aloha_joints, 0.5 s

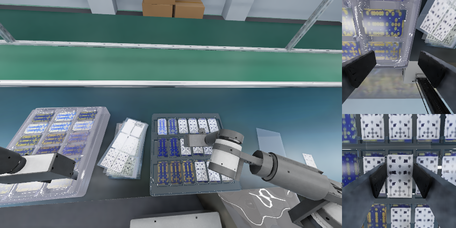R joints 158 -106 10 50 46 -80 -113, 510 -86 44, 33 -1 -94, -2 -100 0, 42. L joints -121 -78 111 -114 -33 136 -40, 376 408 126, -1 -3 -100, 4 -100 3, 71. Camera 284 90 620, 55 -9 -83, -6 -100 7
[-2.112, -1.356, 1.935, -1.998, -0.578, 2.373, -0.698, 0.82, 2.762, -1.851, 0.170, 0.869, 0.809, -1.399, -1.968, 0.49]

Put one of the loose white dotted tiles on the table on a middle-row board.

[-2.112, -1.356, 1.935, -1.998, -0.578, 2.373, -0.698, 0.81, 2.734, -1.856, 0.179, 0.848, 0.781, -1.383, -1.981, 0.45]
